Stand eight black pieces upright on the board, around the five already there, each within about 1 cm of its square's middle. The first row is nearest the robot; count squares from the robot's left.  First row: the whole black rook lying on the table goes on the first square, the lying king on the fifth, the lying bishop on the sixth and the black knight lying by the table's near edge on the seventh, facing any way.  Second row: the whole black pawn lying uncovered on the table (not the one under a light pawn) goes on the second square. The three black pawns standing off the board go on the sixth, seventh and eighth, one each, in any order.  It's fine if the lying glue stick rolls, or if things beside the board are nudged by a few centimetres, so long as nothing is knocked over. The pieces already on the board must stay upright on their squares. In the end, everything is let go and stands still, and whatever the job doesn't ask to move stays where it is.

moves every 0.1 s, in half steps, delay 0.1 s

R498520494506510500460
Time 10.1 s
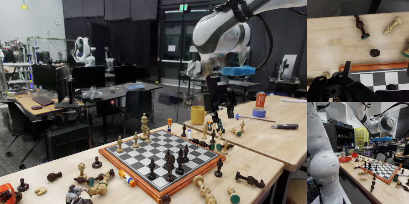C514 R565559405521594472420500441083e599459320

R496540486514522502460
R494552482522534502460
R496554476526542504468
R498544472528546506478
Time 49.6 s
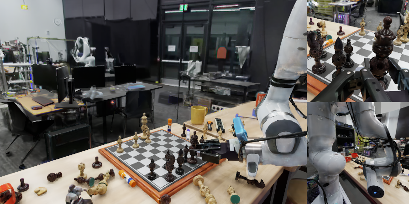C514 R537585408407517532532496595030e591463341

R500508490
R502504492
R502502496
hold
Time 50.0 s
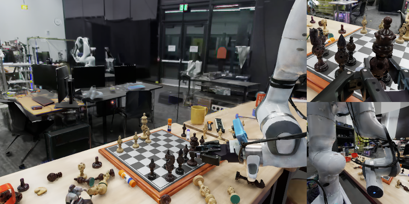C514 R537586407407518532532497595030e591463341

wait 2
R500496500
R498494500
R498494500
R498494500
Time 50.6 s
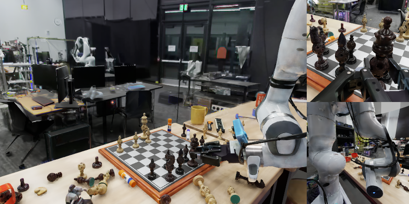C514 R537587407407518532532497595030e591463341

R500496500
hold
hold
hold
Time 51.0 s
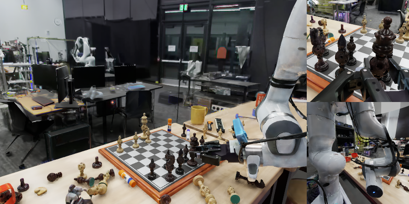C514 R537586407407518532532497595030e591463341

hold
R502502502
R502506502
R502506502
R502506500
R500506500500500500514
R500506500500500500509
R500506500500500500509
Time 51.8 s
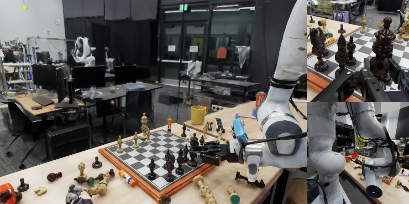C514 R537586407407518532532497595033e591463341

R500506500
R516496494
R530486488500498496500
R552472484498496488500
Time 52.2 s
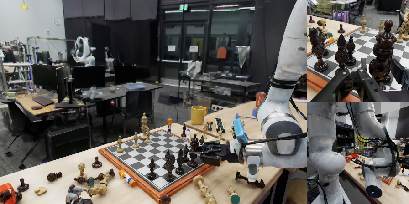C514 R538587407407518533533497594039e593462340

R570454480498494484500
R576432506496496480500
R576422532496498478500
R558428538498498482500
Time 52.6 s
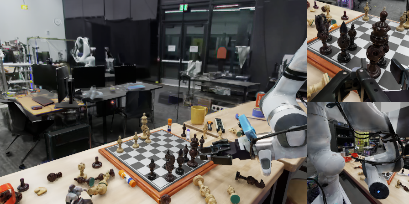C514 R547586405409531528528496596039e607461330

R550440552496496476500
R550456564492492468500
R542472560490492468500
R540478574488492464500
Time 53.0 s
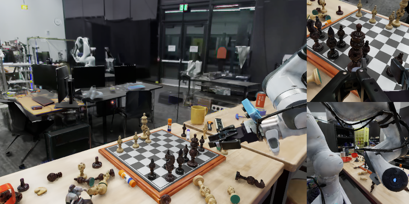C514 R555578412413542526525493596039e619462317

R538486580486490460500
R534494570488492464500
R532502580486492460500
R530510586484490456500
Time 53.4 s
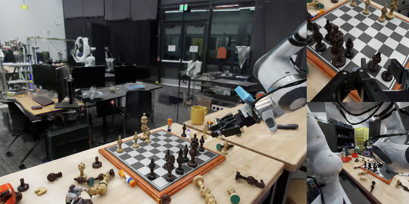C514 R559573422420556521520492598039e616461318

R526512578484492460500
R522514586484492460500
R520516590484490458500
R518516584484490462500
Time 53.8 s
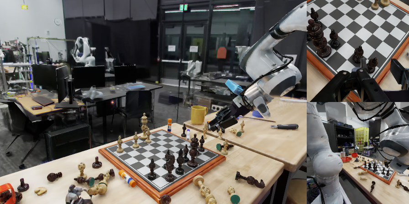C514 R561572433430569516515493599039e608460325

R512518590482490462500
R510520596482490464500
R508522600482490464500
R500526604484492470500
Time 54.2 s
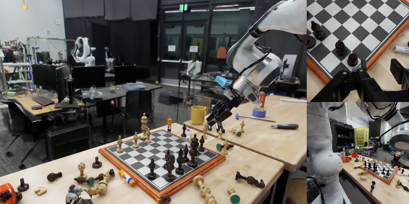C514 R562572445440579510510495599039e598461335

R494532606486494476500
R492536606488496482500
R494532584490498488500
R484536582490500492500
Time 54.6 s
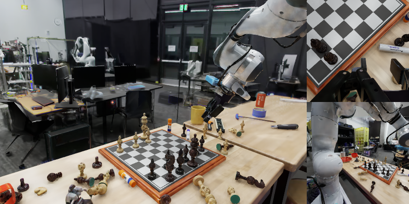C514 R561574459448585507507496600039e587466347

R476538580492500494500
R470538582492500496500
R472536572492500496500
R472536562492500496500
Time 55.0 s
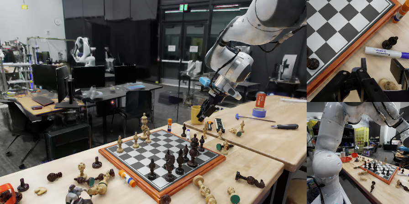C514 R557577469449586506507497600039e579471356

R476532552492500498500
R478528544492500498500
R480524538492500498500
R484522532492502498500
